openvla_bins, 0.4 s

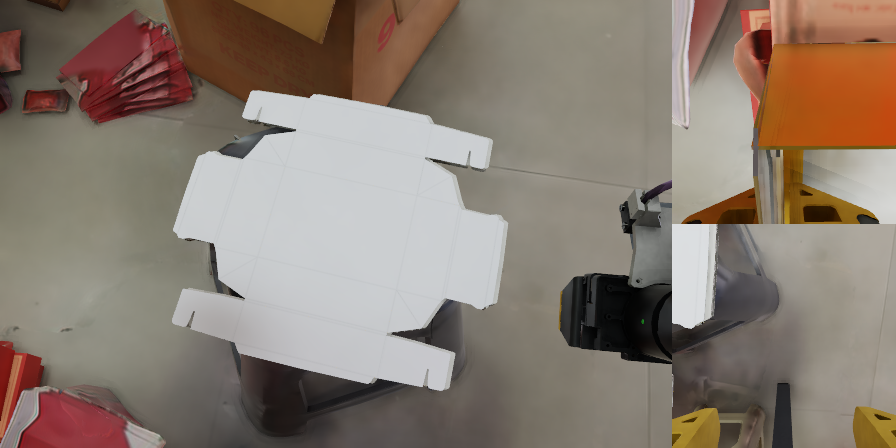R 259 83 572, 3 8 100, 100 9 -4, 56. L -573 240 918, 2 35 94, -100 -8 5, 3. Camera 700, 0 -34 -94

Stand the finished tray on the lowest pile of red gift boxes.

128 128 128 128 128 128 155 128 128 129 128 128 128 0
